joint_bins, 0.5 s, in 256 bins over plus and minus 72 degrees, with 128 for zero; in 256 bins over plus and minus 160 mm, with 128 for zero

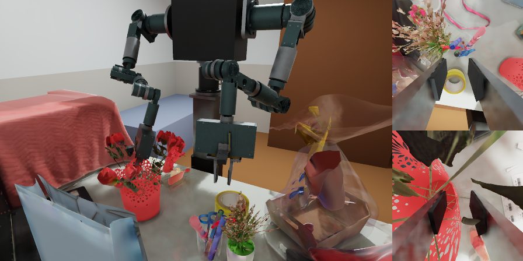R joints -54 104 41 -56 -1 87 92, 530 -48 138, 28 -18 -94, -68 -73 -6, 31. L joints -110 -97 111 -93 4 108 -36, 574 321 234, 14 3 -99, 26 -97 1, 28. Torso joints 308. Base. Head 0 58. Camera 1079 535 569, -81 -48 -34, -51 86 0

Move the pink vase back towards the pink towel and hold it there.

128 128 128 128 128 128 128 0 128 128 128 128 128 128 128 90 128 128 128 128 128 128
